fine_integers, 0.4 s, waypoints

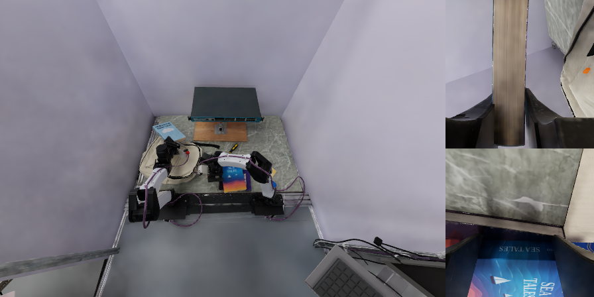R 166 5 35, -5 10 -99, 99 11 -4, 79. L 360 336 188, 95 -8 -29, -26 24 -93, 22. Camera -180 12 975, 51 -3 -86, -2 -100 3
16568,540,3535,-20264,-22648,-562,7916,35984,33552,18787,-11782,15989,-9684,2229

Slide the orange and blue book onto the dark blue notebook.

16943,552,7934,-21032,-22403,-774,7965,35984,33526,18770,-11794,15983,-9672,23
